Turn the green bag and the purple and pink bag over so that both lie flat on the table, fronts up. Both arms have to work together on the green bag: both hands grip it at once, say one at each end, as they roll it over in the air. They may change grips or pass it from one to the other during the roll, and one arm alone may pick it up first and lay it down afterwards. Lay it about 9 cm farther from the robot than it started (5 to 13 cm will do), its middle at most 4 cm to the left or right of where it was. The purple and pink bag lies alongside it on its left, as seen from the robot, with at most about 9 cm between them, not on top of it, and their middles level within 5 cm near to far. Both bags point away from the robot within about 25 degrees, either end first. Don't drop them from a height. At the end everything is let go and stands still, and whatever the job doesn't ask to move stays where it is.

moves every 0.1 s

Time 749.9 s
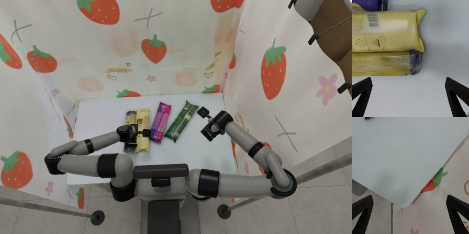C561 R549743368499596528572482566089e585677288 L441789371499600503503503400089e388703313

R490499499499494498500 L501498505503502496500
R481496499499488496500 L500495511506503492500
R471496498498483495500 L498493514507503489500
R470494499499481494500 L498493514507504488500
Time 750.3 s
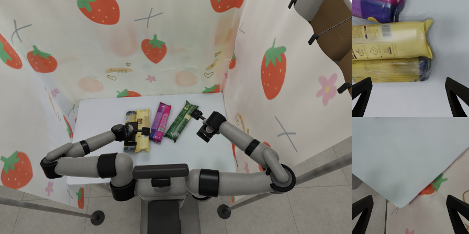C561 R542743367499597526559479578089e585676292 L443787375513599510497511401090e387700309

R469495499498481494500 L498493516508504487500e500483485
R469495498498481494500e491491517 L495494517508503488500e501484488
R469496498498481494500e488488515 L494490519509503488500
R469492500499481494500 L498487522510504488500
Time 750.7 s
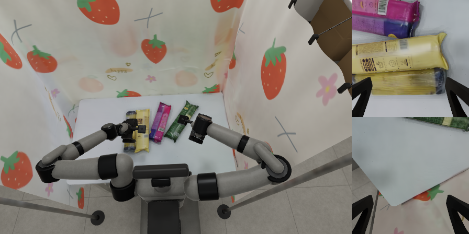C561 R530742364501597522535479591089e582673299 L444784381532593520493523403090e387696305

R470493506501481494500 L496491519509504488500
R472500504499481494500 L497495516508504487500
R474507506498480494500e485490517 L497493517508503487500
R477511510498480495500e483488514 L497492517508503487500
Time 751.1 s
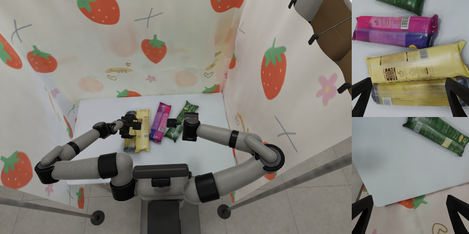C561 R519744366503598522507478597089e578671307 L445780388550582528491537407090e386697304

R484515517498482494500 L498493517508504487500
R485516524500482494500 L497494517508504487500
R490524522498483494500 L500494516507504487500
R493529521497485495500e486500523 L502494514506503488500
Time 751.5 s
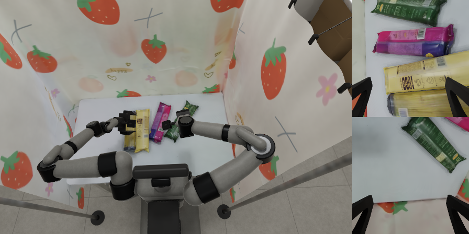C561 R514752375506598521481480596089e573670316 L444777394566568532492548413090e386701306

R496522519498489496500e487498518 L501495511505502491500
R497519520500489496500 L500495510505502492500
R496520525500488497500 L501494512505503491500
R499527526499489497500 L500494513505502490500
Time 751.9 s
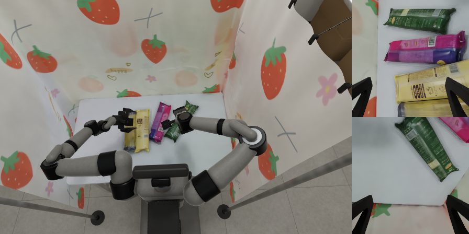C561 R513760384507597523465481592089e568671323 L445775398575558533494555417090e386706309

R500521511498494498500 L500497508503501494500
R498518512498493498500 L500497507504501494500
R498521521499490497500 L501493510505502492500
R501529525498489496500 L499495513506503491500
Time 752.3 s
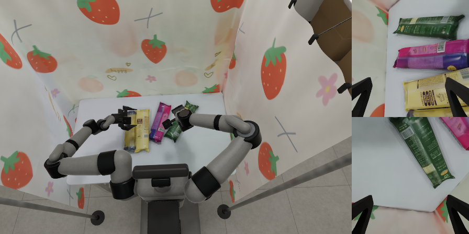C561 R513769392508597522453484587089e566675330 L445773402581548534497561421090e386710312

R500520511498493498500 L500498507503502494500
R499518512499493498500 L501498507503501494500
R498522520499490497500 L501494509504502492500
R500529525498489496500 L500494512505502490500
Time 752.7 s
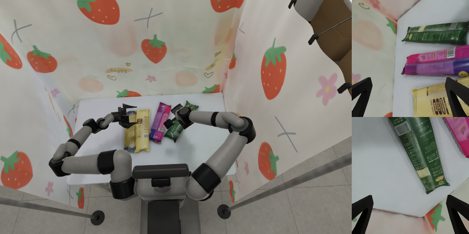C561 R513777399510597522442487580089e563680337 L446771405586538534500566425090e386716315

R499520511498493498500 L500497508503502494500
R498519512498493498500 L501498507503502494500
R498523519499490497500 L501495509505503492500
R500529524499489496500 L500494512505503491500
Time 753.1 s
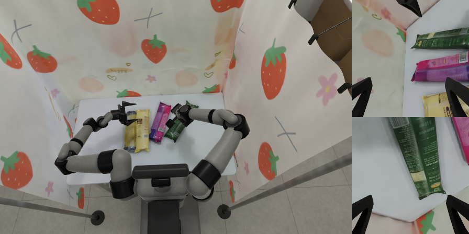C561 R514786406511597522432492573089e560686343 L446769409591527532504571429090e388723319

R497519512498493498500 L501499506502502494500
R497518514499493498500 L502498506503502494500
R498521519499491497500 L500495508504502493500
R499523520499492497500 L500495509504502492500
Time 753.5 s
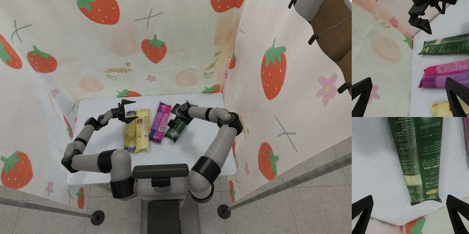C561 R515795413514597522424497565089e556692348 L446767412594517530508574433090e391730323

R495519514499493499500 L501497506503502494500
R494513513499494499500 L501499505502502495500
R497510512500495499500 L500498505502501496500
R496508510500496500500 L500497505502501497500
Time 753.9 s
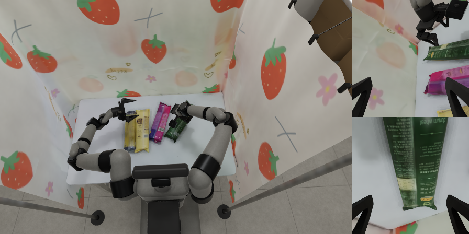C561 R515801417515597521419500558089e553697352 L447766413595510528511575435090e394735326

R496507507500497500500 L499498503502501497500
R496505507 L498498503
R496505507500498500500 L499499502
R496504507500497501500 L499499502501500498500
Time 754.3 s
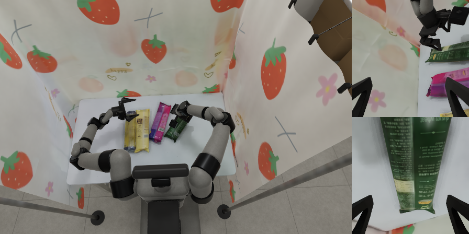C561 R514804419516597521417501556089e552699353 L447766414596507528512576437090e395736327

R496504507 L498499502
R496504507501498500500 L499499502501500498500
R496502506
R495500503 L498500502
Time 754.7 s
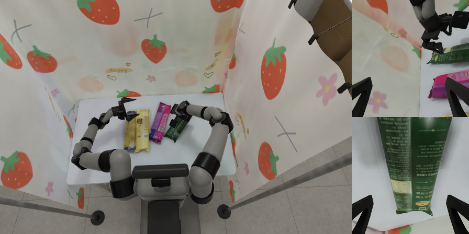C561 R514805420516596521416502554089e550701354 L447766415596505527513577437090e396737328

R497499502 L498500501
R497499502 L498499501
R497499503
R498499502
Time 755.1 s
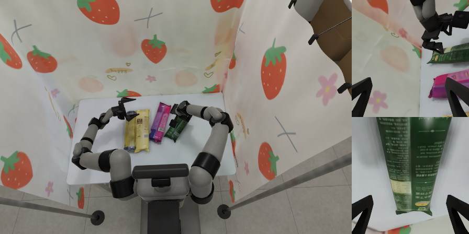C561 R514805420516596521416502554089e550701354 L447766415596505527514577437090e396738328

R498499502
R498500501
hold
hold
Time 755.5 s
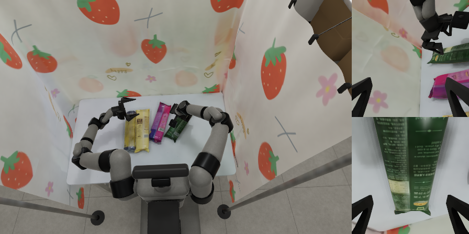C561 R513805420515596522416501554089e550702354 L447766415596505527514577437090e396738328

hold
hold
R504512507 L501499499501500498500
R508525514500499500500 L503498497501499496500
R508526509 L504499497500499496500
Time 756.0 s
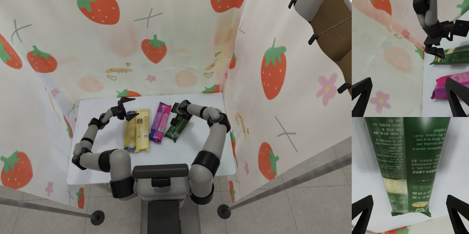C561 R516810425515596523415501553089e548706356 L447764415596502528517577439090e396738327

R503526503 L507499493501498494500
R499525504 L507497491502497492500
R500523504 L509499488502497490500
R501522500 L509499489503496490500
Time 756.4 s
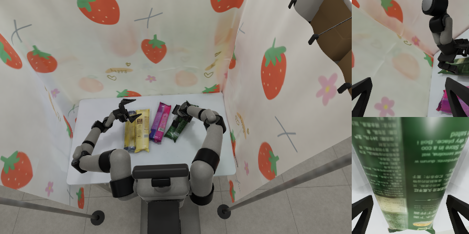C561 R517819427515596522415501553089e546713357 L450762412594488532530577443090e395742324

R500512500499500501470 L509498489503496490500
R498503500500499501470 L509498488502497490500
R498485499500499501484 L508499490502496490500e501520485
R498470499500499501487 L508499490502496491500e502521486
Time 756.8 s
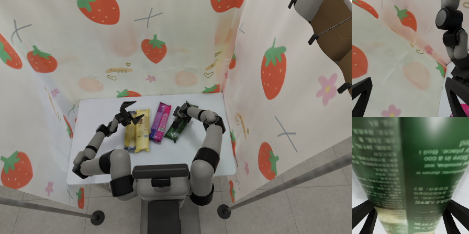C561 R516820426513597521414500552074e546714357 L452758408589472537544575450090e395747319

R499468502500500500487 L507502492501498494500
R499464506501500501487 L508502493501499494500
R494464501499499504490 L508499494501498493500
R490459500499499505490 L509497493502498493500
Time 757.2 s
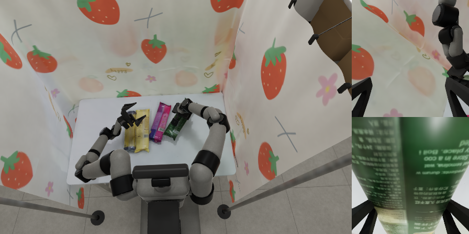C561 R514808425509597521414498550074e549706356 L454758406585463538552571453090e396752316

R493468503501500503490 L507500495501499496500
R491469503501499505490 L506500495501498495500
R486468499499497507490 L507498494502497494500
R482461500499496509490 L509498493501498493500
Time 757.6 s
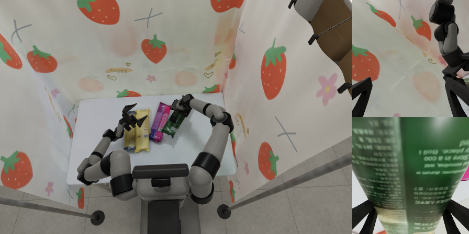C561 R510798425501598519412492547074e551700354 L456756404580455540559568457090e398757314

R487469503501498506490 L507501495500499496500
R488471501500498507490 L506499496501498496500
R484470497499497509490 L506496495502497494500
R479461500500497511490 L509497493502498492500
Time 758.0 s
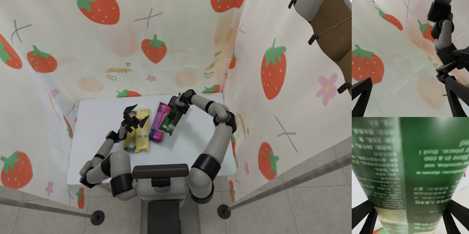C561 R505788424491598517412484544074e553696352 L457755402575449541565564460090e400760311

R483468503501498508490 L507501495501499495500
R484470501501498507490 L506498495501498495500
R482469498499497509490 L506495494502497494500
R478461499500496511490 L508497493502498493500
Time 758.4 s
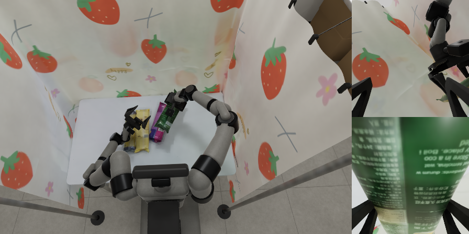C561 R498777423479597515412475541074e555693350 L459754400570442541571560464090e403765309

R485468502501498508490 L507500495501499496500e514518490
R486471500500498507490 L505498496502498496500e515518490
R482468497499496509490 L506497495502498494500
R478460498500496511490 L508498494501498494500
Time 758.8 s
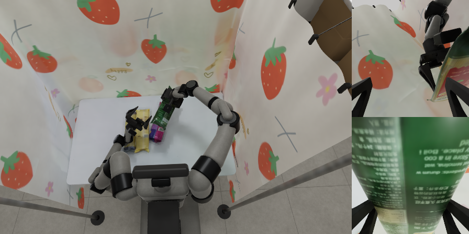C561 R491767422468594512414465537074e555690350 L460753399565436542576556468090e408771306

R486469501501498507490 L506498495501499496500
R488472500500498506490 L510493501
R483469497499496508490 L513488506e509506501
R480465498499496510490 L515485507e510506503
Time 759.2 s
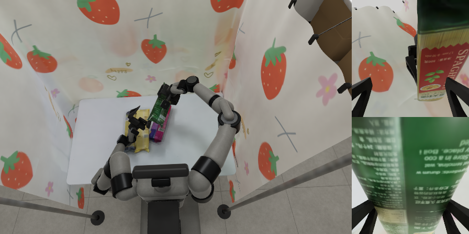C561 R485757421458590509416457534074e556689349 L464750400562434542578554469090e411773306

R486470500500498508490 L513487506
R484468499499497508490 L517484510
R479460498499496511490 L524476513
R484468501500498508490 L519479507
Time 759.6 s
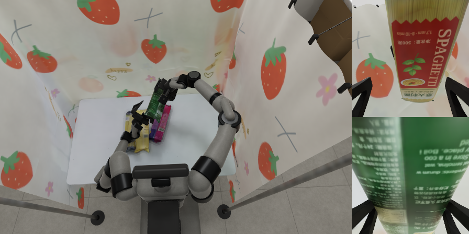C561 R479745421448585506420449532074e555688349 L469744404561433543579553469090e414774308

R492486499500499503490 L509491501
R498496498 L504501499
R499495499 L504502499
R499495499 L504501499
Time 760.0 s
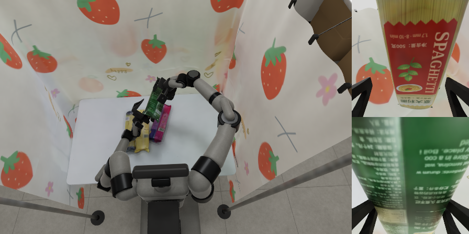C561 R478745420447585506421448532074e555688349 L469742405561433542579553470090e415774309

R498495499 L504502499
R498495499 L503502500
R499496500 L502501500
R499497500
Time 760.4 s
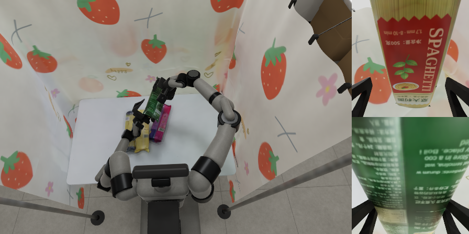C561 R478744420447584505421448532074e555688349 L470742405562433542579554470090e415774310

R499498500
R499498500
L509497501
L517495503
L518487505
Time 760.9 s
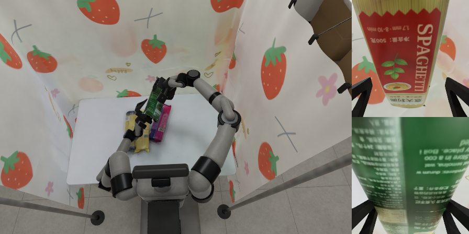C561 R478743420446584505421448531074e555688349 L474743406562435543578554469090e416775310

L515481508
L511480507
L510484505
L506491503501500499471
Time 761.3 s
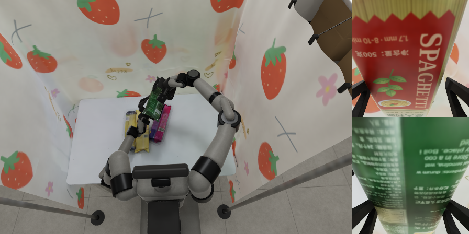C561 R478743420447584505421448531074e555688349 L478737409562434543579553469083e418775313

L502495501501500499471
L502498499500501500485
L502498499500501500488
L502498499500501500488
L502498499501501500488
R498499501500501506490 L501498499499501506490
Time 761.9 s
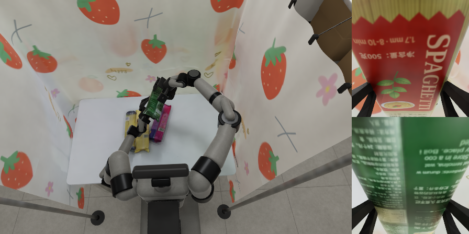C561 R479743420446584506421447532074e556688349 L479737409562435543578554469074e418774314

R497499501498501512490 L501498500498502512490
R496499501497502517490 L500497498498503517490
R495498499496502519490 L499497499497503518490
R495498500496503520490 L500497498497504519490
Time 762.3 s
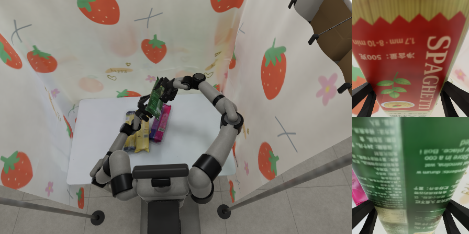C561 R478743421429570504436433537074e559693350 L478736410576453545564568464074e408767313

R495498500496503519490 L500497498497504519490
R494497500497502519490 L499497499497503519490
R494496500497502519490 L500497498497504519490
R495497500496502520490 L500497498497504519490
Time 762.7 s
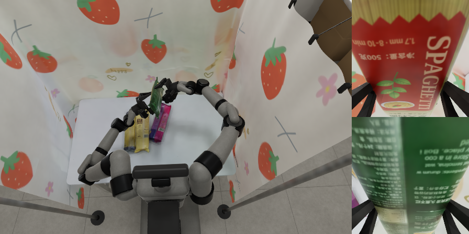C561 R476743421413550503457421544074e562701351 L478735411587477544543580457074e397756314

R495497500496502520490 L500498498497504518490
R495496500496502519490 L500497498497504518490
R494496500496502519490 L499497498496503519490
R494494500497502520490 L499496498497503519490
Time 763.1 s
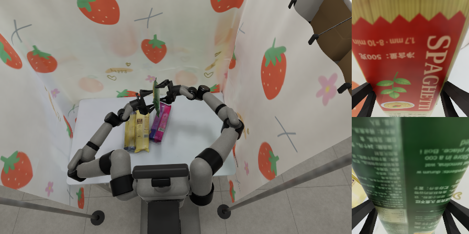C561 R474742421404526504480416550074e563710352 L478734411591503541519585451074e391743316

R493495500497502520490 L499497498497504519490
R494496500496502519490 L500498499496504518490
R494496499496501520490 L500499498496503518490
R494495499497501520490 L500498498496503519490e496468507
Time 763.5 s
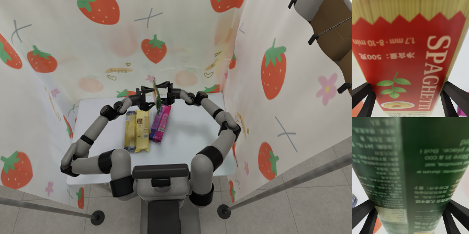C561 R472740421400500507504417555074e562719353 L477734411588529537495584446074e388732319

R494495499497502520490 L499498498496504519490e498470508
R494495500497502519490 L499498498496504518490
R494495500497502519490 L499498499496503518490
R495496500496502519490 L500500498496503518490
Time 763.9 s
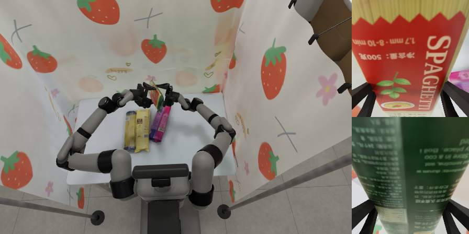C561 R470738421404474511527425560074e559730353 L476733412579553531472576441074e389722323

R496496500497502519490 L500500498496503518490
R496495501497502519490 L500499499496503518490
R496495501497502519490 L500499499495504518490
R497495501497502517490 L501499499495504517490
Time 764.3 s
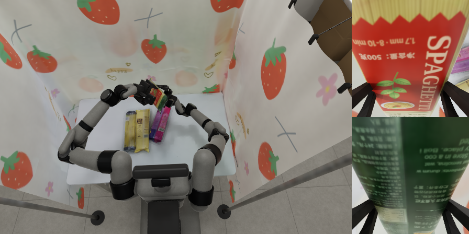C561 R469737422414451516547438563074e554739353 L476732412563573525452563439074e391716328

R497496500497502516490 L500500498496503515490
R498498499499501509517 L500501498498502508490
R498499499500500503517 L501501497498501503490
R500500500500500500513 L502501499
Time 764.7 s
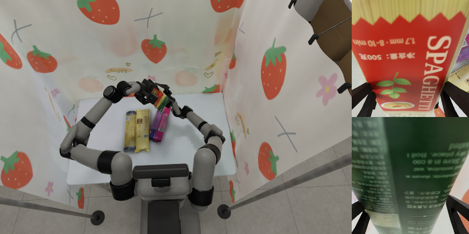C561 R468735422420443519555445563089e550744353 L476733411555581521444554437074e394714331

R499502498 L501499500
R499502498 L501498500
R499502499 L501498500
R498502499 L501498501
R498502499 L500498501
R499502498 L501498500
R499502499
R499502499
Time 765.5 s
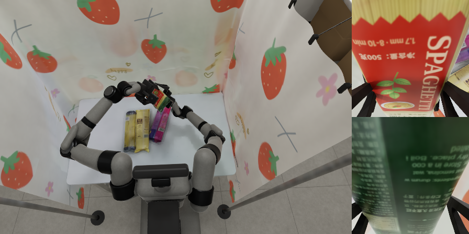C561 R468735422420443519555445563090e550743353 L476734411555581520444554437074e394714331

hold
hold
R505505498 L498496499
R511509496 L495492499
R518515495 L491487498
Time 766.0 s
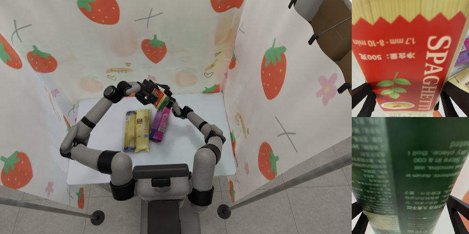C561 R470735421421442517554445563090e551743353 L476733410557580518445554436074e393714330

R524521494 L485482499
R523515500500501495500 L478497499504503506490
R517506504501501491500 L476514499506508509490
R507500502502499492500 L480519500505506508490
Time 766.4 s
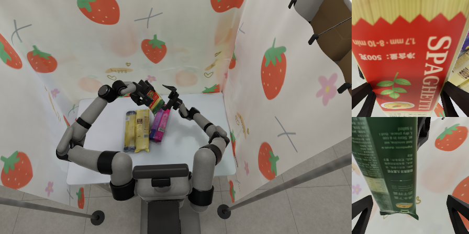C561 R479738422418446519553441561090e556743351 L469734408552584517436551442074e392712328

R506497503502499491500 L480524502504505509490
R507499502502499489500e513490497 L479528502505508511490
R508502502501500489500e513492496 L482525502504507510490
R510500503502500490500 L487529503504507510490
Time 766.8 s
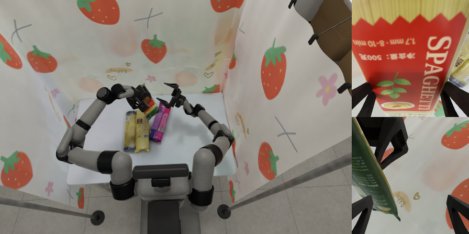C561 R482738424412456517545434560090e560738351 L462744408541590516425544451074e391714327

R509499503502499489500 L490531504506509511490
R508498503502500490500 L494527503504508509490e504504504
R509499503502500490500 L501528504503507509490e507505508
R508503502501499489500 L506526509506508509490
